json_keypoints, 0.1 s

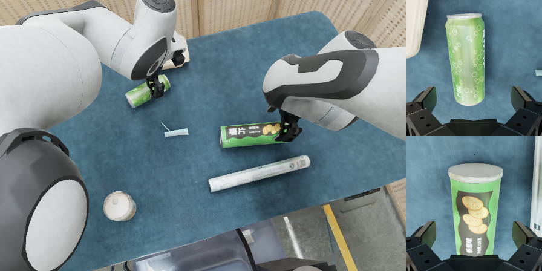R 450 -259 96, 2 25 -97, -100 9 0, 85. L 648 90 108, 12 27 -96, -91 -35 -21, 85. Camera 165 -6 776, 39 -6 -92, -18 -98 -1
{"right": {"points": [447.2, -288.9, 212.5, 501.9, -264.1, 96.0, 397.4, -254.3, 96.4]}, "left": {"points": [633.7, 57.9, 222.9, 600.6, 71.4, 96.9, 696.1, 108.5, 119.4]}}

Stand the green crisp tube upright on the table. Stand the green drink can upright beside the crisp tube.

{"right": {"points": [447.3, -288.9, 212.6, 502.1, -264.2, 96.2, 397.6, -254.3, 96.4]}, "left": {"points": [653.6, 47.1, 208.3, 621.9, 64.6, 82.5, 716.1, 103.3, 107.8]}}
